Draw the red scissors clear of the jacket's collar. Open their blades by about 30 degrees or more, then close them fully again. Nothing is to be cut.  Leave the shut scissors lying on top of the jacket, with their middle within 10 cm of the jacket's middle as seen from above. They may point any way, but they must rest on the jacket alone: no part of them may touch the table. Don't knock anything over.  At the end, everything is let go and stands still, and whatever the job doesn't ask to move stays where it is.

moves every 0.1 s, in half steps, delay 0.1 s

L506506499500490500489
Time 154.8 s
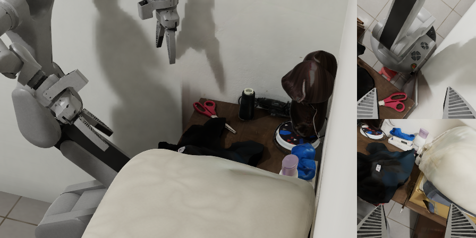C537 R450758563572565476502464407119e325722547 L488757683498600496462502593119e431623673

L513512499500480500489
L521524504503468501484e521504508
L526530504503460501491e526502514
L531536501503450501484
L536540501503444503490
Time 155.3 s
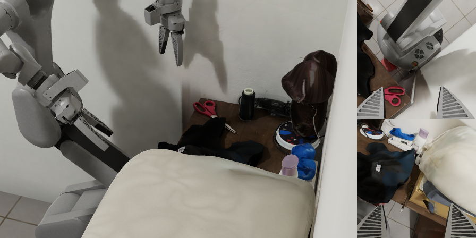C537 R450758563572565476502464407119e325722547 L495762681499600495436503577092e435625673

L536544508503442503485e536520501
L538544507503442503491e535514509
L537542503503442503484
L537544503503442503490
L537546503505442502484
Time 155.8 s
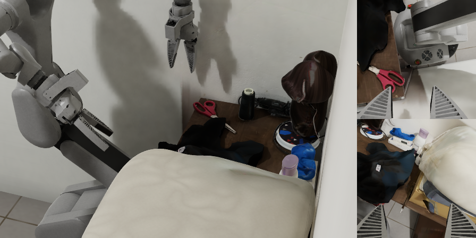C537 R450758563572565476502464407119e325722547 L505772680500600496406501535064e443631672

L537546505505442502490
L535548504503442503484e538534496
L535550504503442503491e539536500
L535554504503440503485
L534558502503440503491
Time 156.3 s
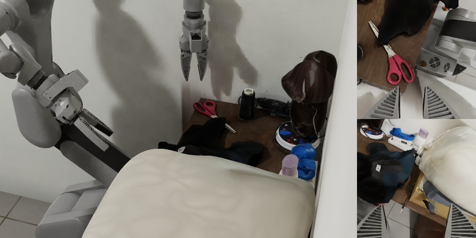C537 R450758563572565476502464407119e325722547 L516782680501600498402501483039e452640669

L528562503503448503495
L526562504503456503500
L517554503501466502500
L513546505503474501500
L510534507503480501500
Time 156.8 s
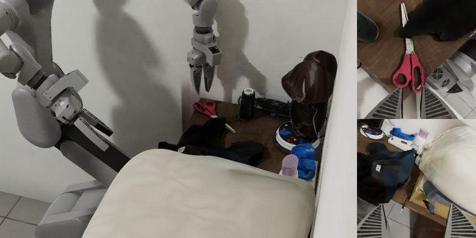C537 R450758563572565476502464407119e325722547 L522795679501600499414500449033e459651668

L509526505501486502500
L504514505501492502500
L499506503e501510493
L498502501
L497504499
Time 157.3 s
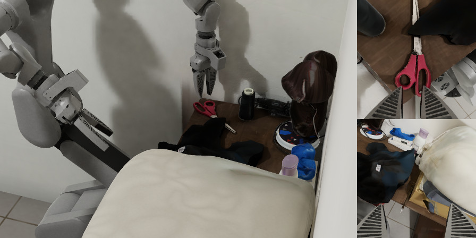C537 R450758563572565476502464407119e325722547 L524798680500600500418500443033e462655667

L497504497
hold
hold
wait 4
L502508499
L503514497
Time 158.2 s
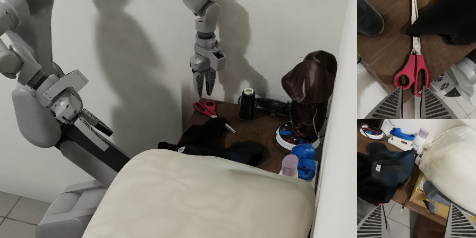C537 R450758563572565476502464407119e325722547 L523799680500600500418500443033e462657667

L504526494
L506534493499502498500
L505532496
L503526497
L504516498
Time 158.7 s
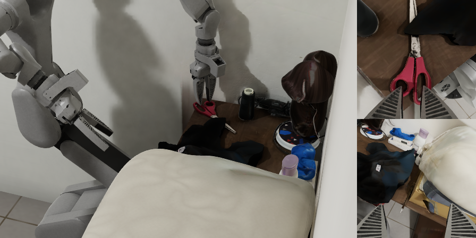C537 R450758563572565476502464407119e325722547 L524805678500600500417500444033e463660666

L504512498
L504506500
hold
Le497506493
Le497506493
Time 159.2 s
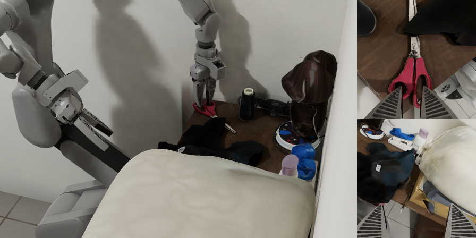C537 R450758563572565476502464407119e325722547 L524807678500600499417500444033e464662666

hold
hold
hold
hold
L501502502
L501504502
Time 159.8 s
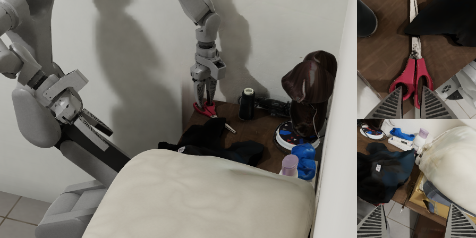C537 R450758563572565476502464407119e325722547 L524807678500600500417500444033e464662665

L502506499
L502508499
L503508501
L504508500
L506508499
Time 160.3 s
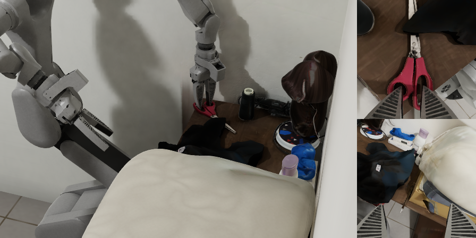C537 R450758563572565476502464407119e325722547 L524809678500600499417499444033e464664665

L505506502
L505502502502500499495
L505500502502500499495
L503500503502500499495
L502500504500500500495
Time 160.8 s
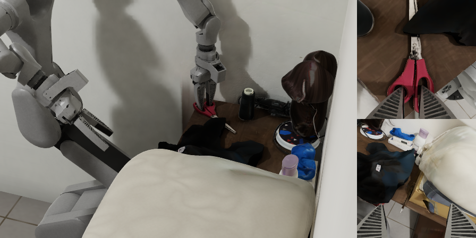C537 R450758563572565476502464407119e325722547 L524810678500600500417500444028e464664665

L502500504500500500495
L501500502500500500495
L500500500500500500495
L500500500500500500495
L500500500500500500495
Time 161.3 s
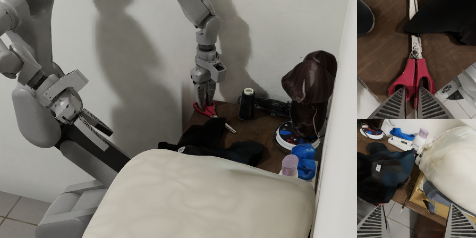C537 R450758563572565476502464407119e325722547 L524810678500600500417500444021e465664665

L500500500500500500495
hold
L500500500500500500508
hold
hold
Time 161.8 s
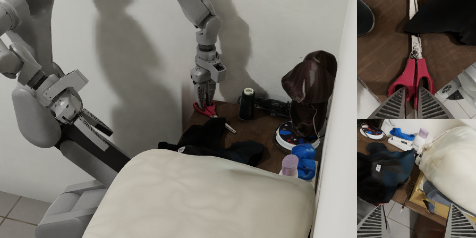C537 R450758563572565476502464407119e325722547 L524810678500600500417500444020e464665665

hold
L500494500503500501504
L500488500506500504500
L498490501506494504500
L499496503503486501500
L497500503500474500500
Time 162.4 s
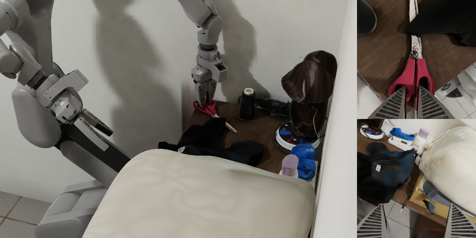C537 R450758563572565476502464407119e325722547 L524808678498600502420500441020e464665664

L499500507500468500500
L499498507500470500500
L499498507500472500500
L499500507500480500500
L499500507503488501500
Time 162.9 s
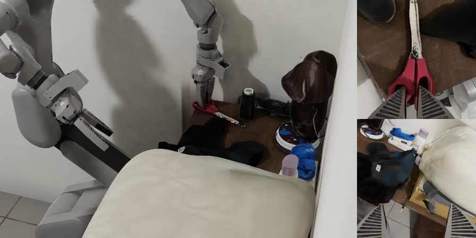C537 R450758563572565476502464407119e325722547 L524808679498600501436499423020e465665666

L499484503500494500500
L500468500498498496500e496460515
L502452495496510495500e486444513
L506442493496520495500
L506452489497536497500
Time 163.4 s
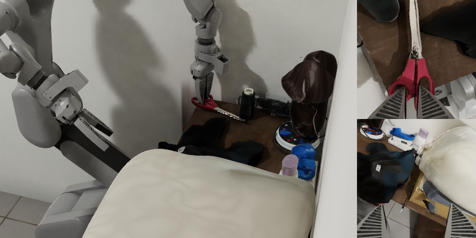C537 R450758563572565476502464407119e325722547 L523801680499600500433500426020e464659667

L504468485499548498500
L503482483499558498500
L504488485497562499500
L504492485497564499500
L505496487498564501500
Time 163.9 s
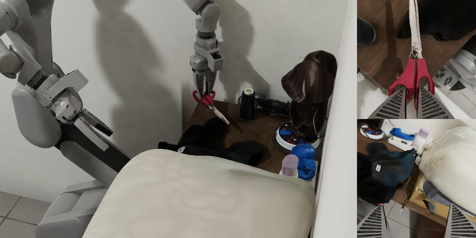C537 R450758563572565476502464407119e325722547 L524797678500600501405500468020e461654667

L505498487498566501500
L505500487498566501500
L503506488498566501500
L505508491498564501500
L509512491498564501500
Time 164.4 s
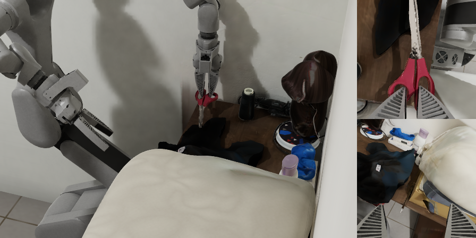C537 R450758563572565476502464407119e325722547 L526797677500600501403500526020e462656667

L509514491498564501500
L509518491496566502500
L510522493496566502500
L509528496498556501500
L505532496499546503500
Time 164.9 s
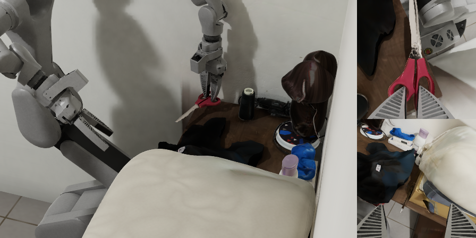C537 R450758563572565476502464407119e325722547 L529801677501600501432500573020e466663669

L501536497499530503500
L499538498498518501500
L496530502500510500500
L496522502
L498514501e507506510
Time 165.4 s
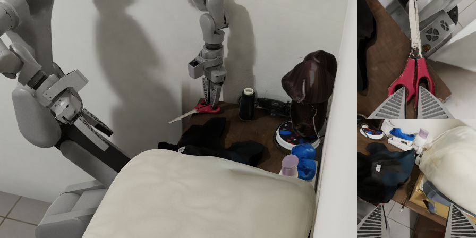C537 R450758563572565476502464407119e325722547 L530808677500600500444500583020e469669669

L501508502500502500500e507502510
L504502505
L503500503
hold
hold
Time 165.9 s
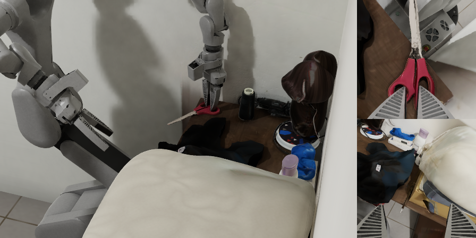C537 R450758563572565476502464407119e325722547 L529809677500600500445500583020e470670670

L501500502500502500540
L501500502500500500540
L500500500500500500540
L497500499501500502537
L497500499501500502527
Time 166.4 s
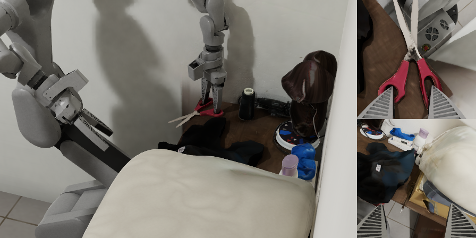C537 R450758563572565476502464407119e325722547 L530809677500600501445500584079e470670670

L499500498498500501512
hold
hold
hold
hold
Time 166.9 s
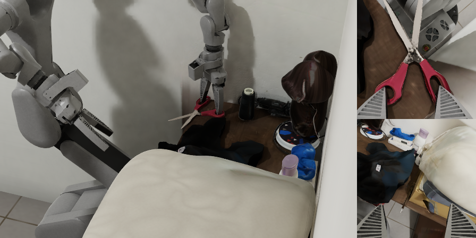C537 R450758563572565476502464407119e325722547 L530809677500600500445500584090e470670670

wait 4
L500500500500500500494
L500500500500500500494
L500500500500500500488
L500500500500500500488
L500500500500500500488
L500500500500500500488
